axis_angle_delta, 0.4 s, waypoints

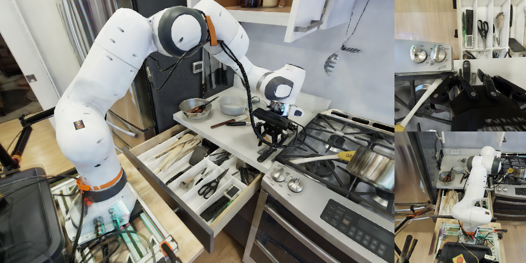R 605 -199 72, -22 0 -98, -3 100 1, 46. Camera -37 -506 632, 52 62 -58, 76 -65 -2

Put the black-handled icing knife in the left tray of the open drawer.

position: 0.2 -0.1 -5.3; rotation: -0.51 -0.67 0.54 1.3; gripper: 4.6
